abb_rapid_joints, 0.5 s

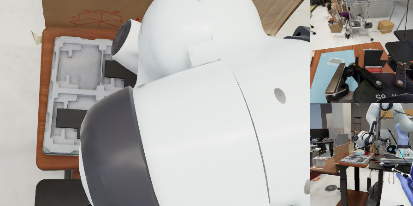R joints 32 35 -28 -127 -49 123 -31, 457 -158 82, -19 -84 -51, -98 21 1, 79. Camera 148 200 851, 38 -19 -91, -9 -98 16
MoveAbsJ [31.8,34.6,-28.1,-126.7,-49.5,122.6,-31.5], vmax, fine, tool0;
g_MoveTo 78.6;

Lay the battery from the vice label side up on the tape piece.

MoveAbsJ [32.6,35.5,-28.7,-126.3,-49.4,122.6,-31.1], vmax, fine, tool0;
g_MoveTo 78.1;
